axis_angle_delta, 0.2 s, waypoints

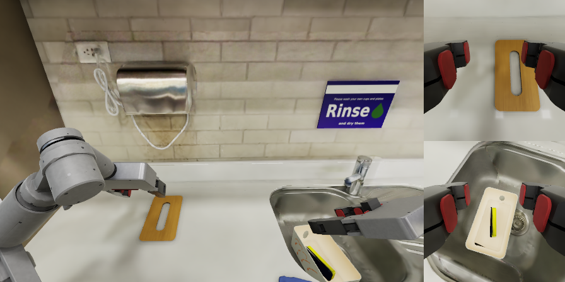R 612 -400 60, 63 26 -73, 39 -92 1, 106. L 710 240 112, 64 -1 -77, -6 -100 -4, 106. Base. Camera 124 -1 606, 90 -1 -44, -2 -100 -1

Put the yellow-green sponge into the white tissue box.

right position: 0.1 0.0 0.6; rotation: 0.00 0.99 -0.12 0.5; gripper: 10.6
left position: 0.0 0.0 0.0; rotation: 0.23 -0.25 -0.94 0.1
base: 0.0 0.0 0.0
